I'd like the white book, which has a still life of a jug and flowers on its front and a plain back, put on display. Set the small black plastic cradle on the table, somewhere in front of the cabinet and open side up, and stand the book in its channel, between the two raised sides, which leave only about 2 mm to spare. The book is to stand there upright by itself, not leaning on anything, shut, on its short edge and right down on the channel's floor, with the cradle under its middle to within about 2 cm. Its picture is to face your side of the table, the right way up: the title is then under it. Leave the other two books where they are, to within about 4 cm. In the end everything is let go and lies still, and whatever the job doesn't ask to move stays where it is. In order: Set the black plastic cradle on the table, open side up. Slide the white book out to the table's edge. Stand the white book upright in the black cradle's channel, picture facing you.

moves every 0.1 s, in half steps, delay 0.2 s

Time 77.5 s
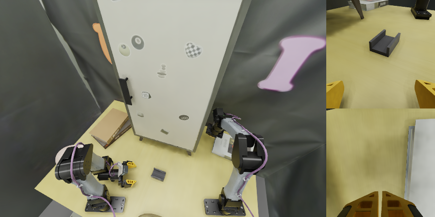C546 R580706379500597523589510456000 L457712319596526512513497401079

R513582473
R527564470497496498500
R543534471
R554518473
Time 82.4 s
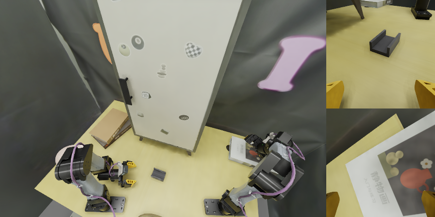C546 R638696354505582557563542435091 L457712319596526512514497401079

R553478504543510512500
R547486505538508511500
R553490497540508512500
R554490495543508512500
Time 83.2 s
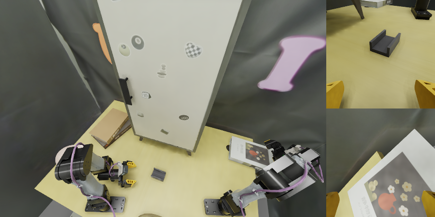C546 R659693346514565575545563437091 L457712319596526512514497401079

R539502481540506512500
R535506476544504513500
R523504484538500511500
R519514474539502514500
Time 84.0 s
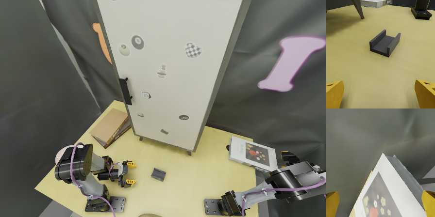C546 R674700333522546586524583450091 L457712319596526512514497401079

R462532474544496520500
R462514489539492514500
R462508496532490509500
R462504499527490506500
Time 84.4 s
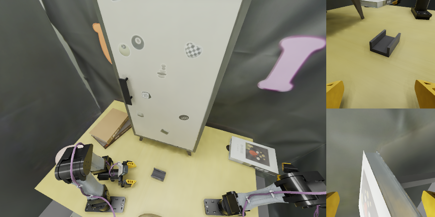C546 R672711324523536590505592462091 L457712319596526512514497401079

R460508499524492507500
R461510501521492509500
R466508501519492508500
R470502502517490504500
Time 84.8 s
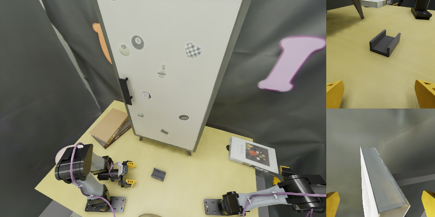C546 R669714322522531592499595468091 L457712319596526512514497401079

R467502502517490504500
R467504502517490504500
R465506503516490506500
R466504504517492504500
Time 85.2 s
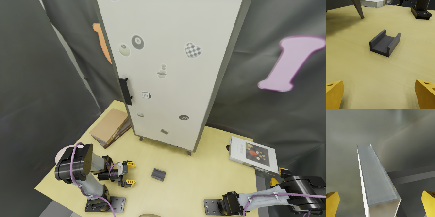C546 R667716320522530593495595470091 L457712319596526512514497401079

R471498504515492503500
R474494507516490501500
R478490507514490500500
R480490508514490500500
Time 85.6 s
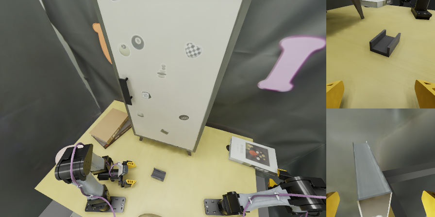C546 R665718320522530593492595471092 L457712319596526512514497401079

R480490508514490500500
R480490508514490500500
R480492508513490499500
R484492506510492499500
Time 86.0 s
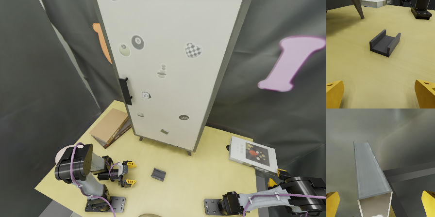C546 R665718320521528594493596473092 L457712319596526512514497401079

R489494505506494499500
R494496501
hold
hold
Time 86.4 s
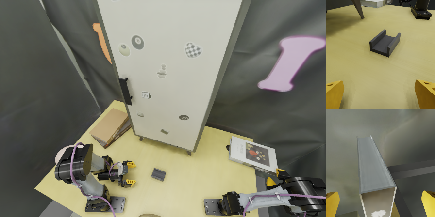C546 R663717321518524595493597477092 L457712319596526512514497401079

hold
hold
R486504517498492503500
R472504534498484506500
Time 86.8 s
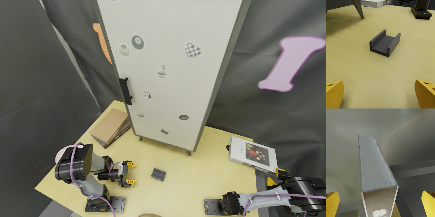C546 R663717321518523596495597477092 L457712319596526512514497401079

R468502548500476507500
R470496552499474504500
R481490547502476501500
R485492533501484503500
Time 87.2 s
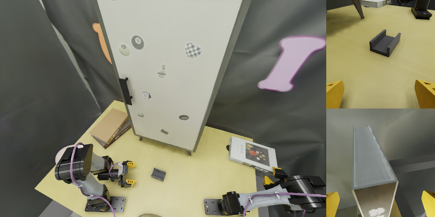C546 R659718324511524596494597476092 L457712319596526512514497401079

R488492528501486503500
R491492528501488503500
R497490529501488498500
R497490529501488498500
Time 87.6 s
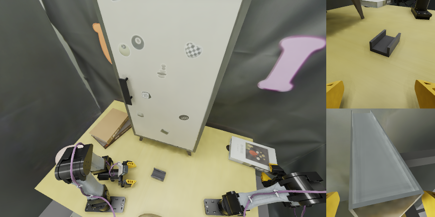C546 R657718329503524597497597476092 L457712319596526512514497401079

R498490528501490498500
R499490526500490500500
R498492521502492501500
R501492517502494501500
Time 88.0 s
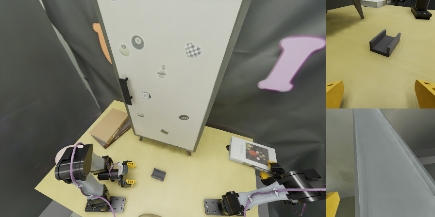C546 R656717332499524597499597476092 L457712319596526512514497401079

R501494513
R502494511
R501494513
R502494511
R501496510
R501498506
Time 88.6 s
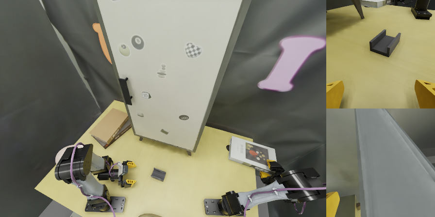C546 R656716334497524597500597476092 L457712319596526512514497401079

hold
hold
hold
hold
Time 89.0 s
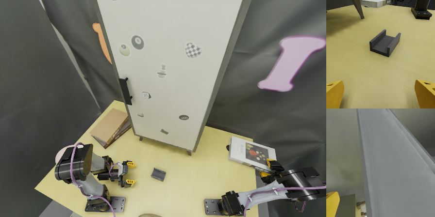C546 R656716334496523597501597477092 L457712319596526512514497401079

R500498500499500502460
R500500500500500500460
R500500500500500500460
R502494501502498497460
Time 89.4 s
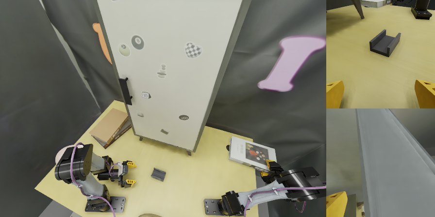C546 R656716334496524597499597476063 L457712319596526512514497401079

R503486502503498492460
R504502501494500487460
R506508499491502489462
R503508499491502489462
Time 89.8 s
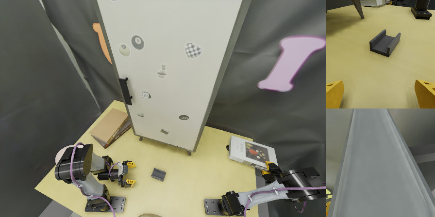C546 R655715334494519598495598480039 L457712319596526512514497401079

R504508498491502489462
R503506499493502488490
R503506499493502488490
R503508499492502490490
R503508499494502491490
R501510498493502493490
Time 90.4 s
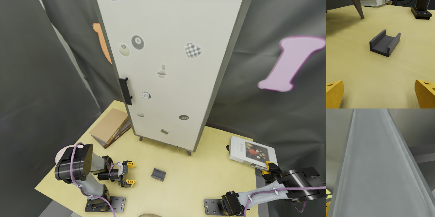C546 R655714335494519598495598480039 L457712319596526512514497401079

R501512498493502496490
R495494511492496490490
R490476522494492484490
R484444538495484475490
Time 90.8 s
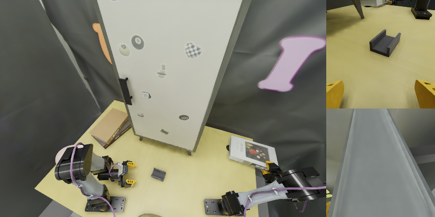C546 R655714335494520598497598480039 L457712319596526512514497401079

R479420553498478470490
R478402558499476468490
R479388556504476469490
R481378547506478473490
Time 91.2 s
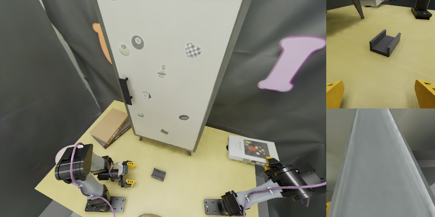C546 R654705339491524597515596477037 L457712319596526512514497401079

R479368542509480475490
R477354538512480474490
R474342536518478473490
R469330532521478473490
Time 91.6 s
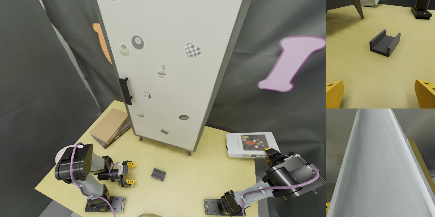C546 R651693347489534593539588473037 L457712319596526512514497401079

R476354522525482488490
R472342517527482489490
R462334521529478486490
R469346518529482493490
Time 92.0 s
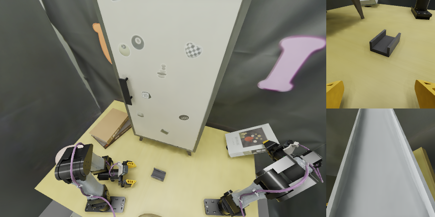C546 R647682351488542590559576473036 L457712319596526512514497401079

R457334522531480487490
R466352518533482498490
R451340523533478493490
R457350522536480500490
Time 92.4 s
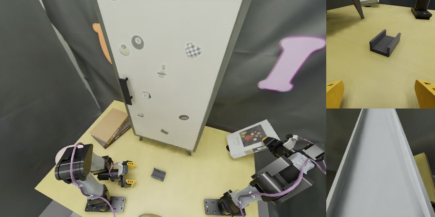C546 R644675352490548587571565473035 L457712319596526512514497401079

R462358518539482507490
R447344522539478502490
R454348522540480508490
R457352522541482511490
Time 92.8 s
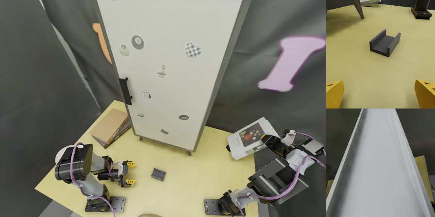C546 R641671353491553585579556474035 L457712319596526512514497401079

R463360519544486517490
R445346526543480507490
R446348527542480509490
R450350524544480510490
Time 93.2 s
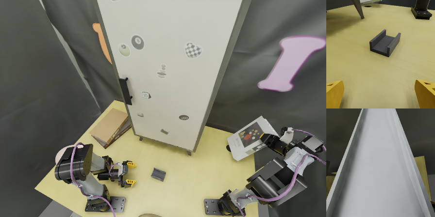C546 R639669353491556583583550475035 L457712319596526512514497401079

R460358521545484518490
R468360522549486521490
R445344528545480508490
R445344528545480508490
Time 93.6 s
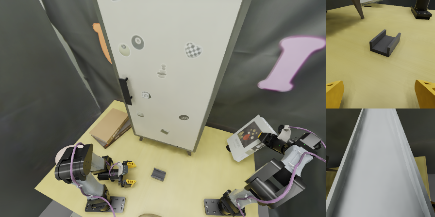C546 R636667354491559581586546477035 L457712319596526512514497401079

R447348529547480509490
R452362528548482518490
R437366530542476509490
R438372531541476511490
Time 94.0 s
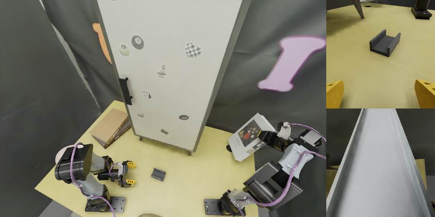C546 R634663354493560580589540478035 L457712319596526512514497401079

R443370532543478512490
R428358532543474504490
R438362531542478506490
R446366531544480510490
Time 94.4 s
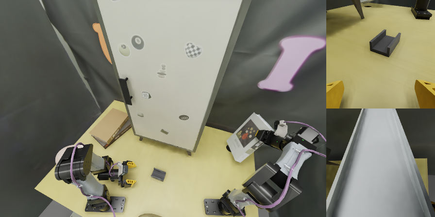C546 R630662354491563577592536481035 L457712319596526512514497401079

R432366529541476503490
R418366529535470494490
R422370530535472497490
R438372528540478508490
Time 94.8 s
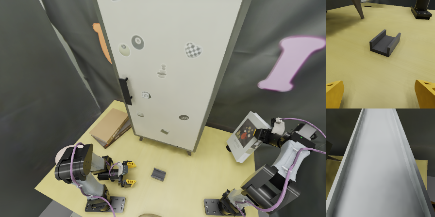C546 R626659355492566575595527486035 L457712319596526512514497401079

R436378524538478504490
R426382525531474494490
R411382522527468484490
R422382523532474495490
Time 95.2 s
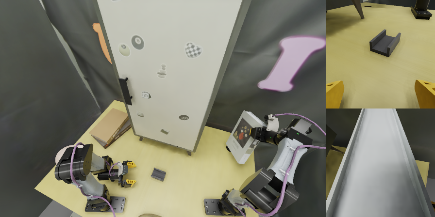C546 R620656355491570571598518495035 L457712319596526512514497401079

R426386518531476494490
R431396514526476491490
R429402513521472483490
R426404511521470483490
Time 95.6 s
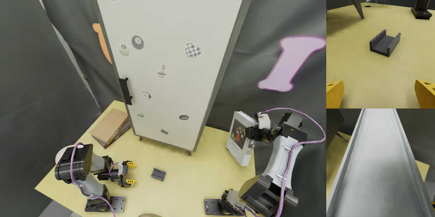C546 R611653354492576565600503509035 L457712319596526512514497401079

R431408507520472484490
R449412512526482493490
R457420514525484495490
R462424518525486495490
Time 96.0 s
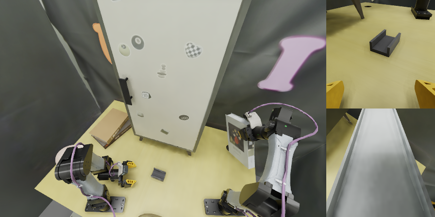C546 R603651351494583556596488527035 L457712319596526512514497401079

R461426519522486496490
R466424526529492503490
R469424528532496507490
R469426532532496509490
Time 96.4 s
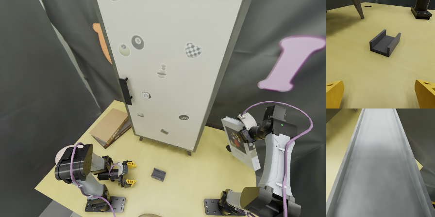C546 R599651348498587550590480539035 L457712319596526512514497401079

R465426534531494508490
R461424534531494508490
R465426534531496511490
R474428536533500515490
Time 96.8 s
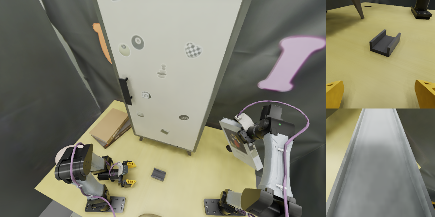C546 R597651347500588548586476545035 L457712319596526512514497401079

R479432534534504518490
R482432534534506518490
R483432537533508519490
R483430537534508521490
